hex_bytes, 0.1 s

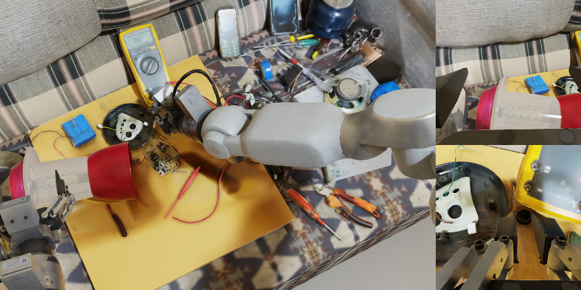R -144 1062 547, -55 67 51, 69 1 73, 18. L -331 838 295, -30 30 90, 95 2 31, 98. Camera 1076, 0 92 39, 100 0 0

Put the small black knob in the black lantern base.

7FF7FC801800800800FAA800800800800800800000
